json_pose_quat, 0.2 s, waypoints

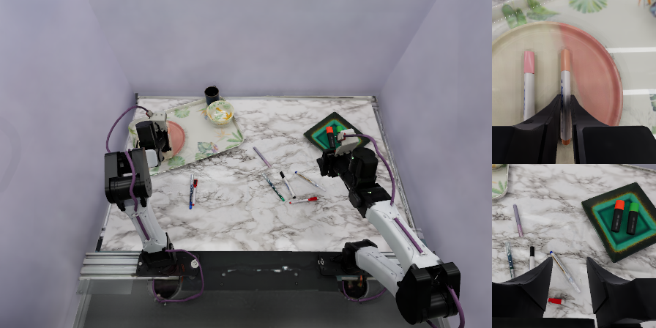R 319 -230 176, 88 26 -39, 28 -96 0, 48. L 487 377 39, 85 -1 -53, -2 -100 0, 13. Camera -160 54 966, 50 -1 -87, 0 -100 1
{"right": {"position": [0.319, -0.230, 0.176], "rotation": [0.078, -0.826, -0.116, -0.546], "gripper": 0.048}, "left": {"position": [0.487, 0.377, 0.039], "rotation": [0.003, 0.874, -0.007, 0.486], "gripper": 0.013}}

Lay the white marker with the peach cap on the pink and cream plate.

{"right": {"gripper": 0.049}, "left": {"position": [0.490, 0.382, 0.031], "rotation": [0.004, 0.871, 0.003, 0.491], "gripper": 0.000}}
